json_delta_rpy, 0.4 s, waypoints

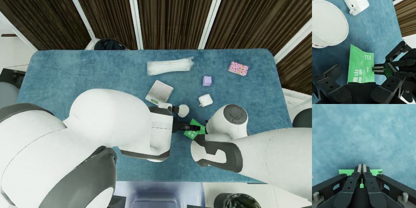R 402 -207 22, 0 0 -100, -91 41 0, 1. L 436 -130 38, 16 -79 -59, -27 -61 74, 85. Camera 208 -4 847, 37 6 -93, 11 -99 -2

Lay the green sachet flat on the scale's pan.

{"right": {"position": {"x": 1.2, "y": -0.2, "z": -3.0}, "rotation": {"roll": 0.0, "pitch": 0.0, "yaw": 0.5}, "grip": 0.00}, "left": {"position": {"x": -1.6, "y": -1.6, "z": 2.2}, "rotation": {"roll": 0.0, "pitch": -0.4, "yaw": 0.0}, "grip": 0.68}}
